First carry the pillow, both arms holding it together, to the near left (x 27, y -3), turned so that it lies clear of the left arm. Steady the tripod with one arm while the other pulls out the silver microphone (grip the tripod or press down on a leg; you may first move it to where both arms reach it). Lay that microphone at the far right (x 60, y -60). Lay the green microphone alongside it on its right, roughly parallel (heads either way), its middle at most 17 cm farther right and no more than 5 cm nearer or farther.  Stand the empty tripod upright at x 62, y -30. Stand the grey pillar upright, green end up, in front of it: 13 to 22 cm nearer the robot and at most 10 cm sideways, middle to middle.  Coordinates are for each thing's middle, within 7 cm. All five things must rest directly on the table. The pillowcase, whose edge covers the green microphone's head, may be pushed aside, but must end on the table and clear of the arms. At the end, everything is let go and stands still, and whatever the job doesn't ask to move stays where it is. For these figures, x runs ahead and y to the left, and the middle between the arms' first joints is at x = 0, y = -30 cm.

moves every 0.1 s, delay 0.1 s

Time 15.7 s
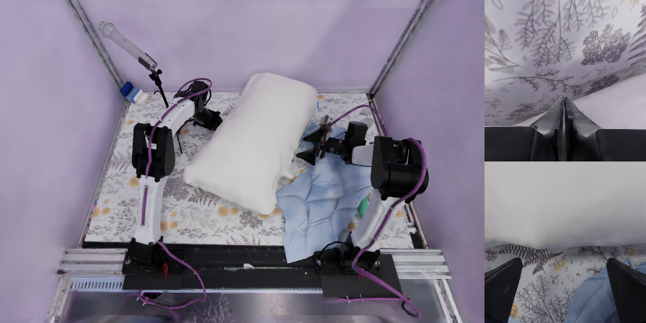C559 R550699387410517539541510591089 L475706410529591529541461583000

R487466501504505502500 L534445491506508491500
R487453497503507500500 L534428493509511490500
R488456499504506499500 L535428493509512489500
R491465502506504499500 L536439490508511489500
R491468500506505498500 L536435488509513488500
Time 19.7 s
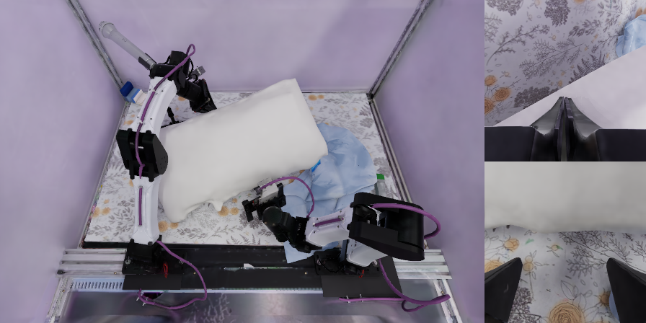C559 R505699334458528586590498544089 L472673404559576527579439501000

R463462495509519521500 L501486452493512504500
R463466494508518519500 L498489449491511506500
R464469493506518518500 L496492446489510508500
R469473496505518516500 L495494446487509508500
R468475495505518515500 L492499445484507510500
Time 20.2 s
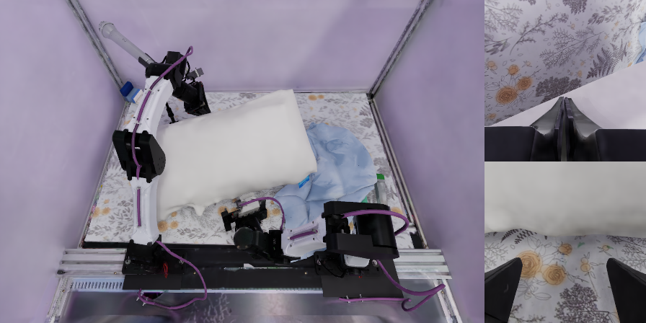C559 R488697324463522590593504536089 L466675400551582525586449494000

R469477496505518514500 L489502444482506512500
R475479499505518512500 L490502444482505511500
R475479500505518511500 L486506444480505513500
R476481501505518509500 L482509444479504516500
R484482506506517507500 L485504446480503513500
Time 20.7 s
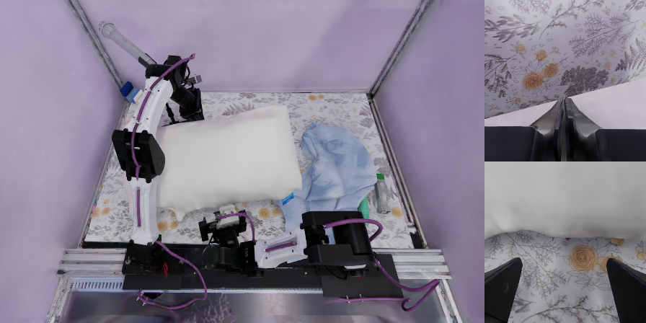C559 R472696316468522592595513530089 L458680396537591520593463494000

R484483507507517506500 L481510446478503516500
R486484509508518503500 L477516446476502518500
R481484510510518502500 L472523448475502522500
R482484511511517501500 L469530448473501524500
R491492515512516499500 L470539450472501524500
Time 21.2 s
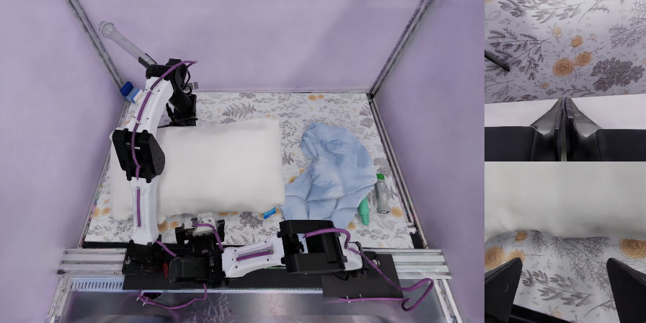C559 R457696310473525593595520522089 L449685392518598513598483497000

R495499518513515498500 L471543452472502523500
R503499521514514497500 L477534454475502518500
R511501517512512496500 L486525464481502512500
R515499511509510496500 L495518474486501507500
R514493503507508497500 L499510486491501504500
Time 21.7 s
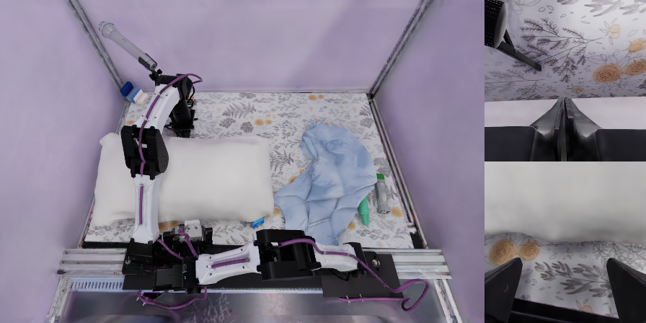C559 R452702308481527594597519514089 L441698388500600500600500498000

R513494496505506497500 L500508493493501504500
R513496496505504496500 L501503496495501503500
R513498494505503495500 L501495496497501503500
R511500493506502495500 L501491496498501502500
R509500494506501496500 L501491496498501502500
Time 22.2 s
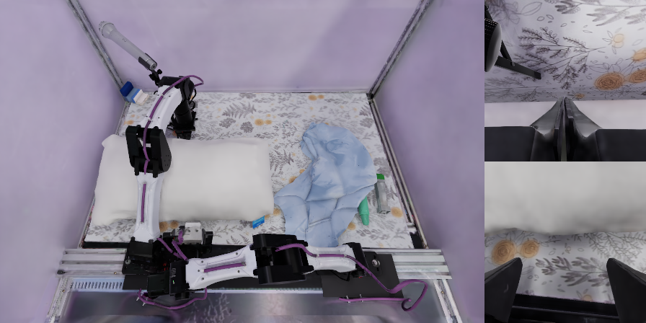C559 R453700304486529595597521508089 L442700390500600497600500498000

R509500495506501496500 L501494496498501502500
R508499496506500495500 L500496494497501503500
R505499497507500496500 L500497494498501503500
R505500497507500496500 L500496495498501502500
R506500499507500496500 L500496495498501502500
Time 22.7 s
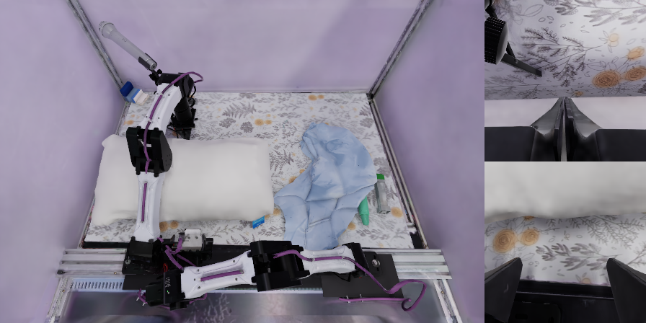C559 R453700300487530595598521507089 L442699391500600498600500498000

R506499502507500496500 L500496495498501502500
R506498505507500496500 L500498494498501502500
R504498507507500496500 L500500493497501503500
R503498507507500496500 L500500493497501503500
R503499506507499496500 L500500493497501503500
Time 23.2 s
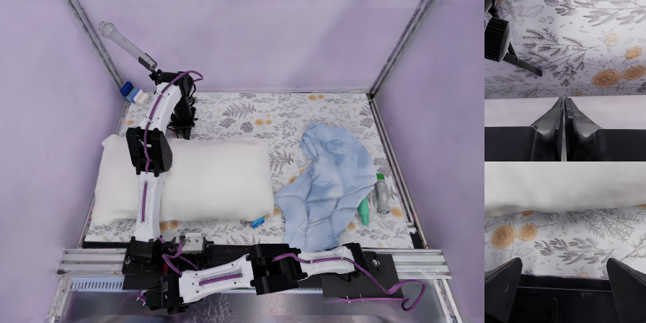C559 R454701299488529595598520507089 L442698391500600499600500498000

R503499506506499497500 L501500494498501502500
R502496506506499498500 L501500496
R501496505505499498500 L501500498
R502497505504499498500 L500500498
R502499503503499498500 L500500498
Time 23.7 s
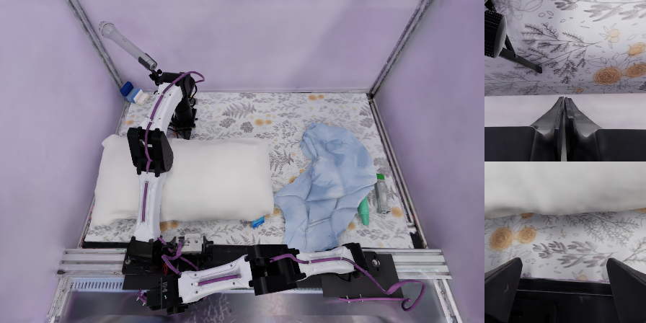C559 R454700300487526596598518508089 L442698390498600498600502497000

R502501501 L500500498
hold
R498498500
R498498500 L500497501
R498498499 L500497501
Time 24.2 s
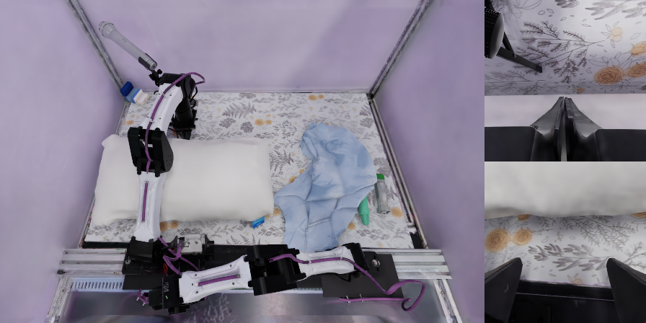C559 R455701301487524596598515509089 L442699389498600496600502497000

R498498499 L500497501
R499498499 L500497501
R499497500 L500497501
R500497500 L500496501
R500498500 L500496501
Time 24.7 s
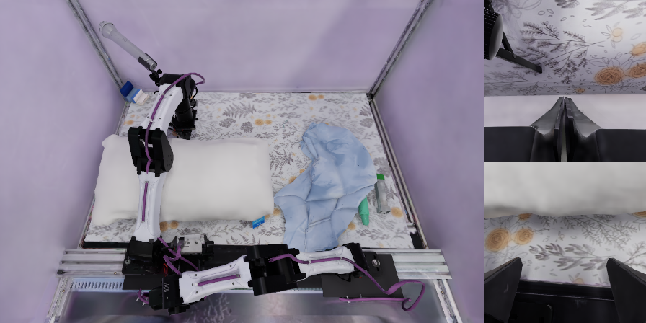C559 R455701300487524596598516509089 L442699389498600496600502497000

R500498499 L500496501
R500498499 L500496501
R500498500 L500496501
R500498500 L500497501
R500498500
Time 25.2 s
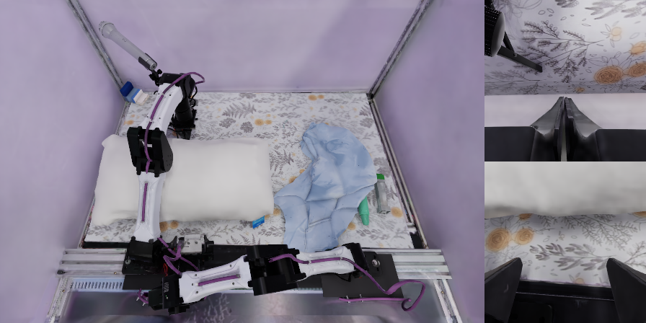C559 R455701300487524596598516509089 L442698389498600497600502497000

R500498499
R500498500
R504489493504495500460 L507488509508502499500
R508481487508489499460 L514476517515505498500
R512463486511486501468 L521465524522507497500
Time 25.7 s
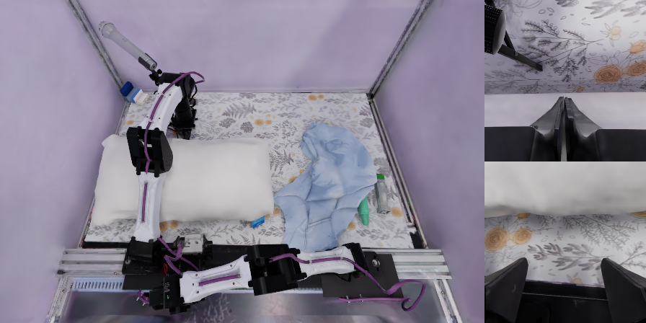C559 R458701301486523596599512512050 L442696390498600499600502497000

R505446484511484506494 L525458530527508496500
R497437488509488510500 L523463530525507496500
R495439495508492511500 L518472529523506497500
R495445498507496510500 L514480528520504498500
R498467499506498505500 L509491522514503499500
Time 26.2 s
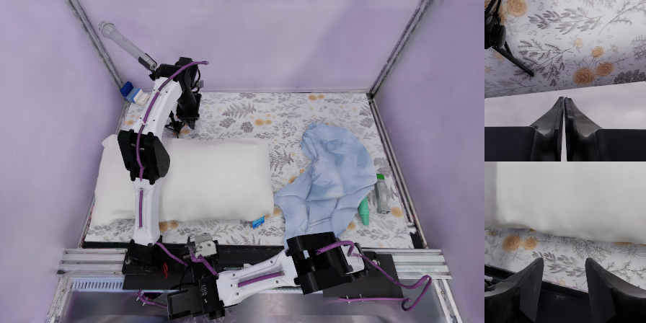C559 R463680297470513594595516528045 L450681397504596526599499488000

R501468498505498504500 L508489521515501500540
R505466499504497504500 L506487519516499500540
R510460500504497505500 L506484517518497500540
R505462499503498506500 L506483518517497499520
R505461501501498510522 L504482518518494499516
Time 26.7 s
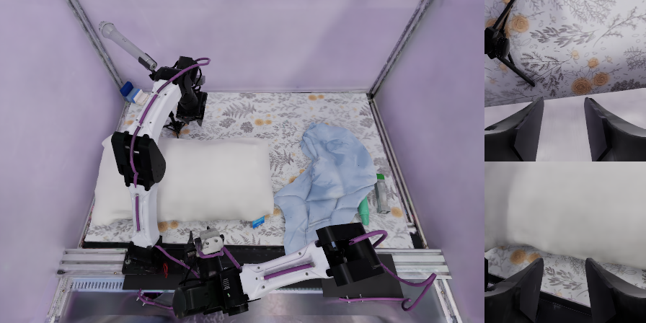C559 R467667298466508594593518532045 L451677398504592539599502487049

R510466505501498510522 L502484517518492500508
R516468508500498510516 L500487514518489500500
R509472506500498510500 L502488514516491500500
R508469508498498513500 L502485516518490499500
R512473513498498513500 L501484517519490499500
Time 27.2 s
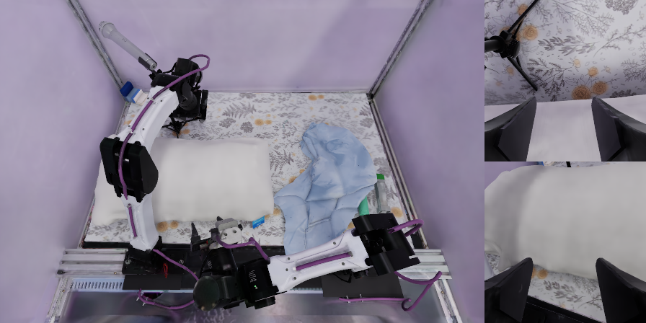C559 R474654300464503593590529534067 L451673399499586552600504494056

R518474518497498513500 L500484515519488500500
R511478515497497512500 L500485516517490499500
R510478517497497514500 L501483517518489499500
R509484520497496514500 L499483515519489499500
R513487526497496514500 L498483513520488500500
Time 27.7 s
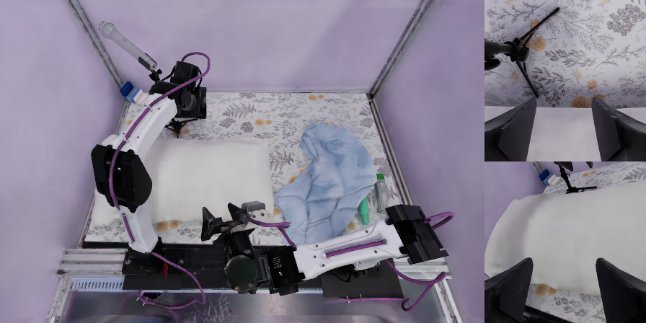C559 R483644307465501594585543531067 L450669399493577563600506504056

R514486531497496516500 L499480513521487499500
R513486532497495517500 L499477515523487499500
R511490533497495518500 L499477516523486499500
R501496523498494514500 L498482515519488499500
R500496523497493515500 L498482515518488499500
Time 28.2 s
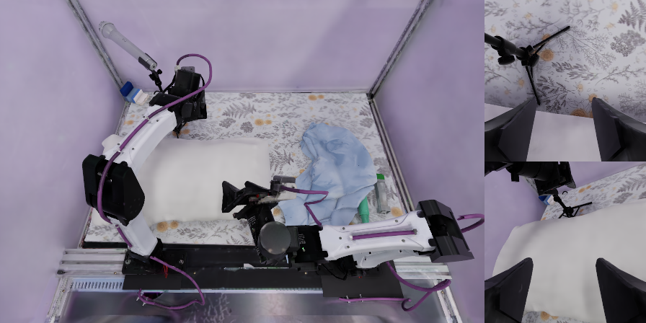C559 R496638322470498595578558525067 L450664398484564575599507515056

R500496524497493515500 L497483514518488499500
R506495531497494517500 L496483512519487499500
R502496524498494514500 L498484511517489499500
R501499523497493513500 L497485513517488500500
R500500525497492513500 L495487513517487500500
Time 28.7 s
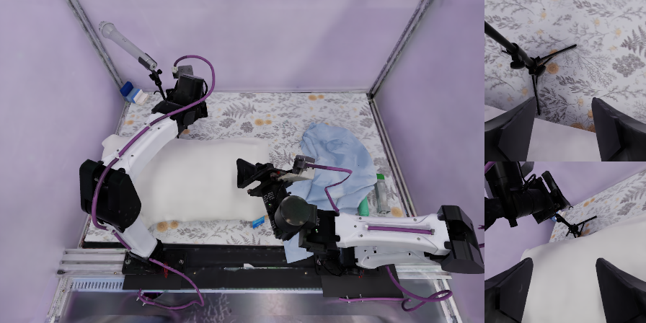C559 R503635333472495596567571523067 L449660399476553581597506525056

R505499532497493515500 L493490512517485501500
R501500524497493512500 L494492511514487501500
R497499524498493512500 L493491511515486501500
R495500527498493511500 L491492512515485502500
R499499536498496512500 L490497511515483503500
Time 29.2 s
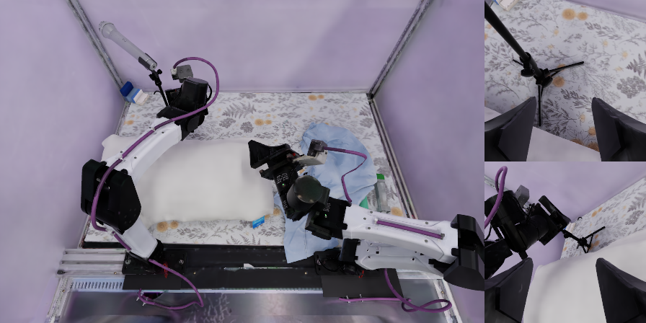C559 R510633345475493597556580520067 L446659400464542583593507537056

R496500529499496510500 L492498510512486502500
R491499529500496509500 L492501510512485503500
R488495532501497510500 L492506510511484503500
R493489542502500512500 L491511510511483504500
R492484535504500512500 L494514510508486504500
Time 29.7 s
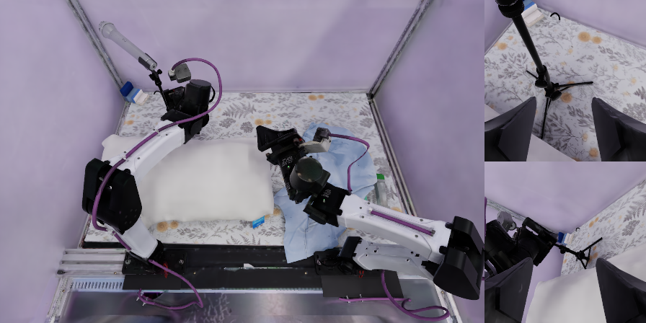C559 R515637359483496598553584513067 L443655401450530581586505551056

R491475534506500514500 L492514509509485504500
R492472536507500515500 L492512509510484504500
R495471545507502515500 L491512509511483505500
R494475537506501513500 L494513508509486504500
R494476537507501513500 L493513506508486504500
